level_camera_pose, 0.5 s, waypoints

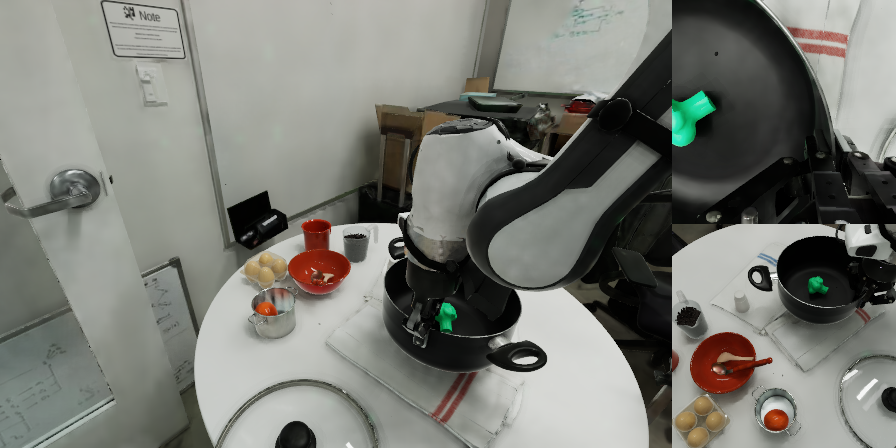R 142 406 389, 3 100 4, -60 5 -80, 5. Camera 533, 0 46 89, 100 -1 0
R535602347503600504440505420005

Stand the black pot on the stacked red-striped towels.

R525601337503600505438506422000
